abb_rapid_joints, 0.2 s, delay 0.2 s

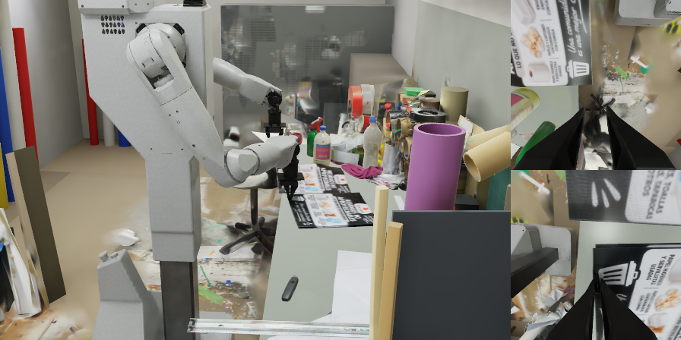R joints -29 0 69 72 49 -54 75, 415 215 24, -1 5 -100, 99 13 0, 9. L joints -40 71 14 -98 -17 5 65, 342 597 125, 0 0 -100, -100 -5 0, 35. Torso joints -148. Base. Head 0 52. Camera 399 -1820 878, -6 94 -34, 100 6 0
T_ROB_R: MoveAbsJ [-29.2,-0.4,68.7,71.6,49.5,-54.0,75.3], vmax, fine, tool0;
T_ROB_R: g_MoveTo 9.0;
T_ROB_L: MoveAbsJ [-40.4,71.3,13.6,-97.7,-17.3,5.4,64.6], vmax, fine, tool0;
T_ROB_L: g_MoveTo 35.2;
Set_torso [-147.9];
Set_base [0.0,0.0,0.0];
Set_head [0.0,52.0];

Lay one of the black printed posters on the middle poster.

T_ROB_R: g_MoveTo 29.9;
